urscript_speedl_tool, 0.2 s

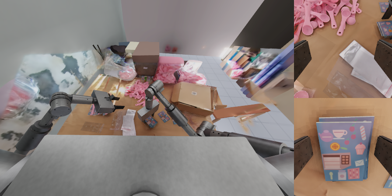R 16 606 265, 0 100 -1, 77 0 64, 77. L -188 489 327, 59 71 39, 55 -1 -83, 78. Base. Head 0 52. Camera 637, 1 79 61, 100 -1 0

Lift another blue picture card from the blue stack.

speedl(in_tool([-0.010, 0.002, 0.030, 0.02, -0.03, 0.00]), a=5) # right
rq_move(1) # right
speedl(in_tool([0.000, 0.000, 0.000, 0.00, 0.00, 0.00]), a=5) # left
rq_move(0) # left
set_base([0.000, 0.000, 0.00])
set_head([0.00, 0.00])
